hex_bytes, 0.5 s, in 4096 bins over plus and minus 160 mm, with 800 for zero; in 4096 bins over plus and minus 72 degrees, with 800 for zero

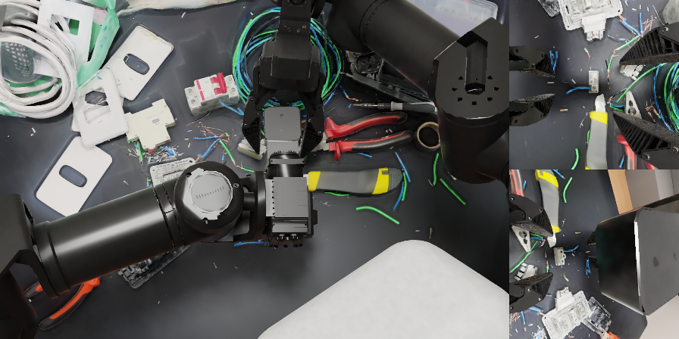R 38 1002 237, -8 71 -70, -99 0 11, 58. L 37 1034 125, 1 100 -1, 100 -1 1, 27. Camera 1077, 0 98 20, 100 0 0

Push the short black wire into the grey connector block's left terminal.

80080080080080080060180D7ED90F80B8087F3CD7
